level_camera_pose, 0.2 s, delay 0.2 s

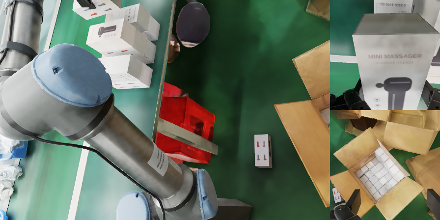R 188 436 96, 18 89 42, 93 -1 -38, 88. L -623 573 677, -37 93 7, -11 3 -99, 74. Camera 1584, -49 81 32, 86 51 0
R547609274518589542593499462088 L344643419463593507489503401074

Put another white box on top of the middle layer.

L348642419464593505484499401074
